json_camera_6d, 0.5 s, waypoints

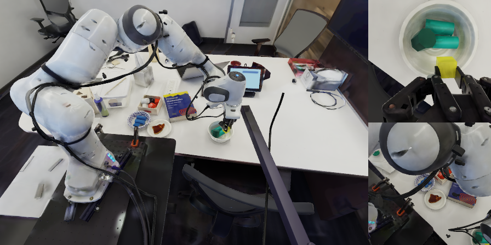R 242 31 965, 7 64 76, 80 -50 34, 30. Camera 850, 0 -66 -75
{"arm": {"position": [0.242, 0.031, 0.965], "rotation": [-0.598, -0.583, 0.549, 0.798, -0.497, 0.342], "gripper": 0.030}}

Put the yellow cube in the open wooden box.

{"arm": {"position": [0.230, 0.024, 0.954], "rotation": [-0.598, -0.599, 0.532, 0.800, -0.485, 0.353], "gripper": 0.000}}
